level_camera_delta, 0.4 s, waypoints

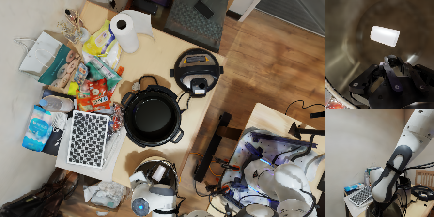R -72 1154 -324, 1 100 3, -25 3 -97, 27. Camera 1238, 0 100 4, 100 0 0

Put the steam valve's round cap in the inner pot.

R487558498496500501473
